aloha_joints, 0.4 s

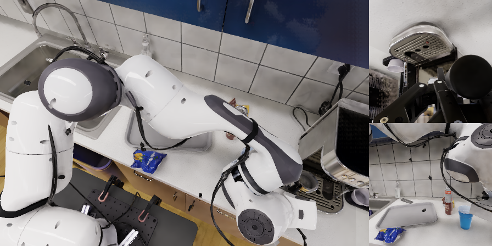R joints 13 49 -75 -126 116 131 -102, 373 -549 322, 57 -41 -71, 58 81 -1, 26. Camera 86 -300 1003, 49 21 -84, 39 -92 0
[0.221, 0.852, -1.312, -2.207, 2.029, 2.284, -1.778, 0.29]

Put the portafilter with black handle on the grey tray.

[0.224, 0.816, -1.349, -2.194, 2.029, 2.269, -1.793, 0.00]
